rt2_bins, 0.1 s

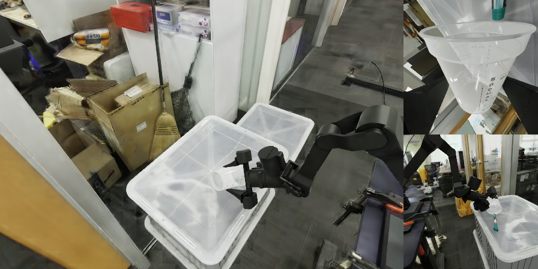R 498 20 98, 87 18 -47, -49 52 -70, 77. Camera 306 399 729, 44 -56 -70, -82 -57 -5

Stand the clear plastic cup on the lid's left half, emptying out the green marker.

0 135 137 128 110 125 135 35
